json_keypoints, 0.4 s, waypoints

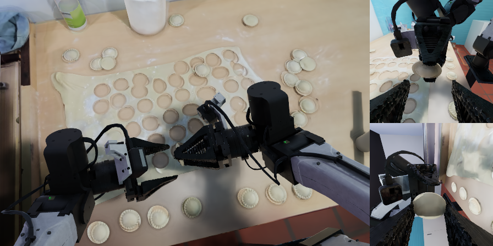R 242 -5 160, 0 98 -17, -2 -17 -98, 45. L 239 27 152, 6 -98 -18, -100 -7 2, 63. Camera 94 23 696, 37 -8 -92, -21 -98 0
{"right": {"points": [243.0, -123.6, 181.0, 243.3, 0.2, 191.9, 241.7, -11.1, 128.2]}, "left": {"points": [231.3, 145.0, 173.3, 197.6, 24.4, 152.5, 280.1, 30.1, 150.8]}}

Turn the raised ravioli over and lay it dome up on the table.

{"right": {"points": [243.0, -123.6, 181.0, 243.2, -0.1, 190.5, 241.7, -10.9, 129.7]}, "left": {"points": [245.6, 124.5, 178.3, 204.0, 6.4, 157.4, 287.0, 6.7, 155.5]}}
